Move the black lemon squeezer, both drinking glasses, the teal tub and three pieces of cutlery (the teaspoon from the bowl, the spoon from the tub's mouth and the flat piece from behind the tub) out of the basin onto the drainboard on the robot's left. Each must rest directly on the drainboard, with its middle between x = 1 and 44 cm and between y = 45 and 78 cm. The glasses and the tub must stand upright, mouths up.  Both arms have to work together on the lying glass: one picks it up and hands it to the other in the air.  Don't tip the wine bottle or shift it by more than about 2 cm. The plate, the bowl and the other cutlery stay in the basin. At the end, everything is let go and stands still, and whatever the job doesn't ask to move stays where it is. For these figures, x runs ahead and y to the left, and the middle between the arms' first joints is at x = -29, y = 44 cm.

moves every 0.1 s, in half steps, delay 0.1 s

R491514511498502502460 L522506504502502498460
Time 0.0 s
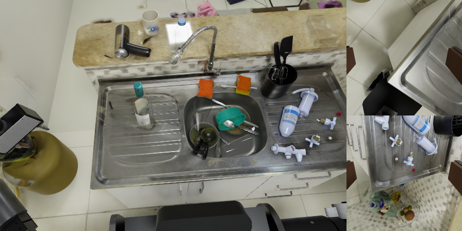C561 R639656306498583555491445583074e708640253 L380681333499596527570481569075e335677322

R480530525496504504460 L546512507504506498460
R467552542493508508472 L577520512506510498475e515486513
R458568555491510511484 L603528516508512497488e527484518
R455578561487510511493 L609530516510512497494
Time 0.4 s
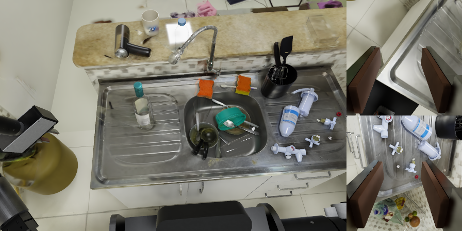C561 R633665313496585553498447585027e708638255 L394685335503595531574477564032e340676325

R451582565487510511500 L619532517510514495500
R451580563487510511500e478456528 L617530517510514495500
R449582564487510511500e471450534 L617532519510514497500
R453582563487512511500 L617532517510514497500
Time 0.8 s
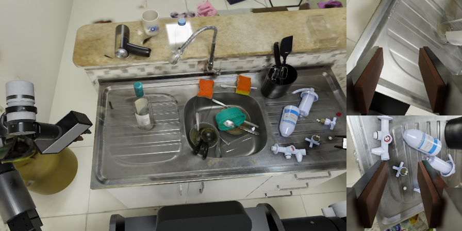C561 R621682328491588546509455589024e704631263 L420691339510592538578469554029e353676334

R453584561487510511500 L617532517510514495500
R451584563487510511500 L619532515510514497500
R449584562487510511500 L619532513510514499500
R451582563487510511500 L616532511510514503500
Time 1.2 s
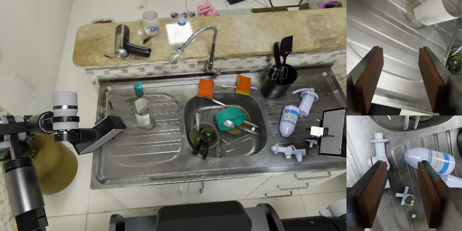C561 R610699342485591539521464591024e696623278 L446698343517588545582463543029e371678340

R451584565487512511500e445474594 L618532511510514505500e603508520
R451584563487512511500e443484596 L617530517512512505500e597508513
R451584561487510509500 L617532521512514505500
R449584560487510511500 L610530536512514507500
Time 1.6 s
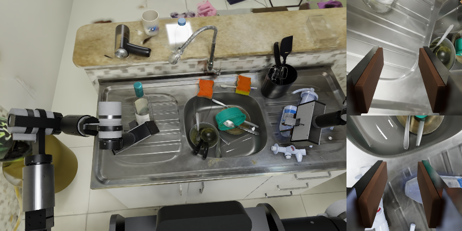C561 R598717357479592533531475591023e685619299 L472705347519584550587462531029e391679344

R449582562489510511500 L605530550512512507500
R454588559489510509500 L598528563512512507500
R456594551489508509500 L591526571510512507500
R463600539491506509500 L589534571510512507500e559530494
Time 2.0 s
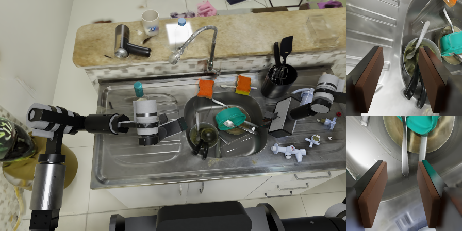C561 R587735371474593527540485590023e675626320 L495711359521581555591464518029e405679344

R472602532493506508500 L585540571511512509500e565542493
R480578521494504504500 L574566560507512515500
R487552511 L561588549506510521500
R494526506 L543598535504508524500e564564481
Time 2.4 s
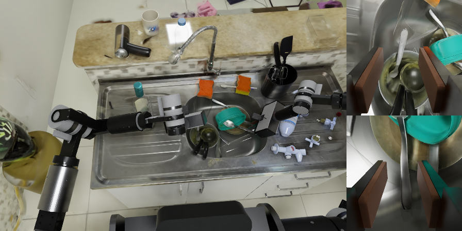C561 R581754378470592524544491589023e668636333 L512723374519578559596472507029e418686343

R498508500 L532606524502508526500e564580475
L523586514501506518500
L515558511501504512500
L508526505502502506500e517530489
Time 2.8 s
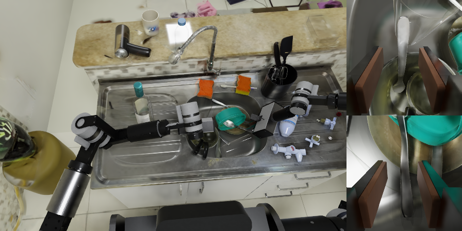C561 R581756378470592524544491590023e667637334 L519742380509579560599487502029e429697339

L502506500e509524493
hold
hold
hold
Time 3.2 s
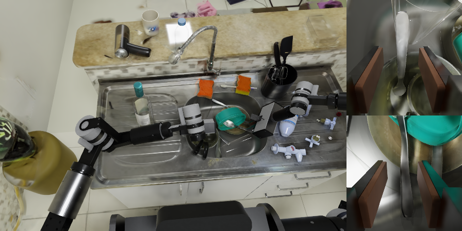C561 R581756378470592524544491589023e666637335 L519744380508579561599489501029e431701338

R494514506504502498500 L501514508492504497500
R489530511508502497500 L503528514484510493500
R485542511508500497500 L502540522484510493500e483560491
R485546513506500496500 L502546526486508495500e493570481
R487538509 L505544518490504495500
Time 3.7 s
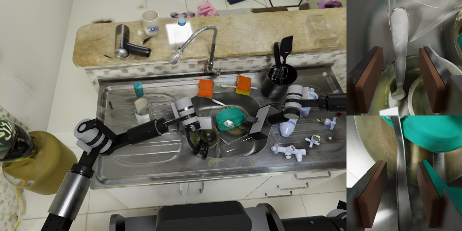C561 R578763381472592529545486588023e659638339 L520751384515584552599485496029e428707337

R491530507 L505532516
R496516504500498500477 L501516508500500500472
R500504500500498500477 L500502500500500500472e507518490
R500500500500500500491 L500500500500500500488e507516490
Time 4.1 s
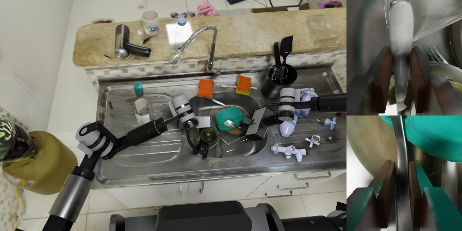C561 R577768382473592530544485588010e655640342 L521756387517585550598483495014e428713335

R500500500500500500491 L502502500500500500488
R500500500500500500491 L500500500500500500488
hold
hold
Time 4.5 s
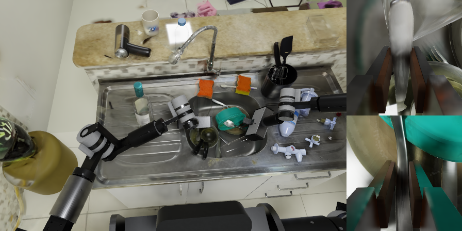C561 R577768382473591530544485588010e655640342 L521756387517585550598483495013e428714334

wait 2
R501484486 L492480501
R500470472 L484460505
R499454464 L483434507498500496490
R499444460 L486418505499500492490e489480509
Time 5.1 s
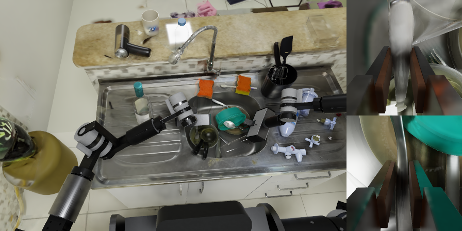C561 R577763378473592529544485588010e656636339 L519750387517585550598483496013e427712336

R495422465 L479408490493496485490e479482510
R490400471 L472402474486494477490
R473392482500498500491 L450440444479494480490
R456392493 L432484419475492484490
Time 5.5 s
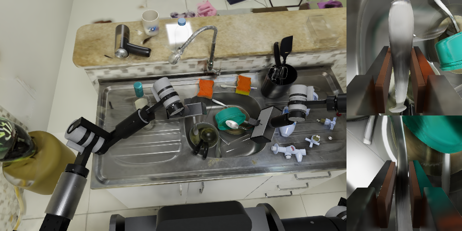C561 R575745370473592529544485589010e658626332 L513731382526586543596471501013e421709338

R425424516502496500491 L426498412473492486490
R397464536502494498491 L428502412473492488490e438536495
R387488542 L427504408473492486490e436540491
R386498544498496498491 L424504410473492486490
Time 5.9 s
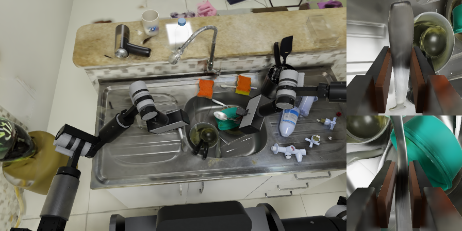C561 R557732375473592529542484590010e648621333 L497730362534591526591462514013e409717337

R388502544 L420504420473492488490
R386504546500496500491 L415504425471492488490
R386504546500494498491 L403504455469492488490
R386504544 L389502484469492488490
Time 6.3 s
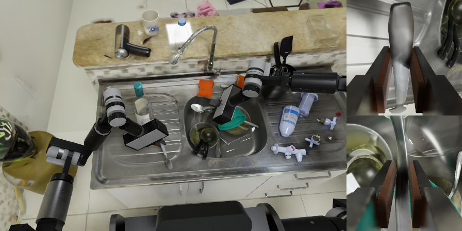C561 R533732385473592528539484591010e626627342 L478731345541591508586458528014e396728332

R386504544500496500491 L385502509471492490490
R384502546500496500491 L385504530473492492490
R386502544498496498491 L396520526476494504490
R386504544 L402536519479494514490
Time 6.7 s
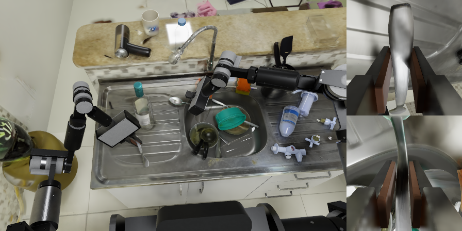C561 R509732396474593527536484592010e603637347 L454732347546588491582461542014e380734327

R391516542500496500491 L437556507488496523490
R395526540 L470572496496500530490
R428554523e418586496 L488556495499500516490
R463576511e460578503 L500536498
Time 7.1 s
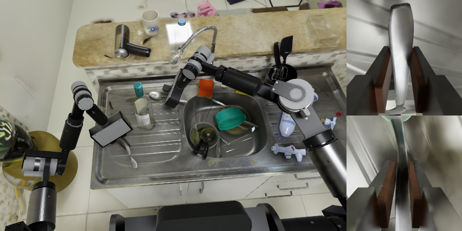C561 R487736406474593526534483592010e580652347 L442745349531594484586479547014e374735325

R486562501 L500518498
R496540498 L498504498e492496501
R500518500
R500504500
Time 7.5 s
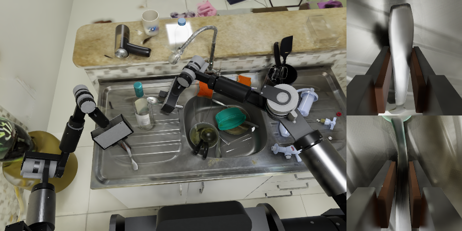C561 R483747406474593526534484593010e576662348 L442748348531594484586480547014e372736323

hold
hold
R500500500500498500516 L500500500500500500515
R500500500500498500516 L500500500500500500515
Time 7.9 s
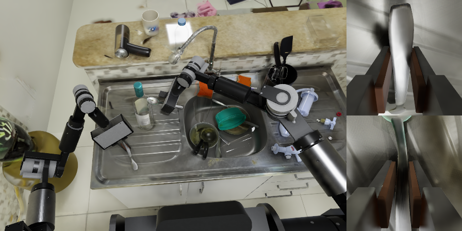C561 R483748406474593526534484593014e576662348 L442748348531594484586480547017e372736324

R506478494500500500506 L494478504500500494506
R513458487 L487458507501500488500
R534452476494518500500 L515456487509508481500
R553452466490538497500e542450503 L545458463520518477500
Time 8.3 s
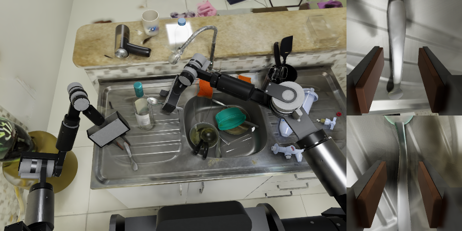C561 R486742404474593525537485592024e579657348 L442742348537592486585473545028e372735324

R569464463490552497500e544452501 L579474468525524488500
R573478459486562499500 L604488480528526498500
R579482458484564497500 L615492493530526504500
R577482458486562497500 L614492506529524508500
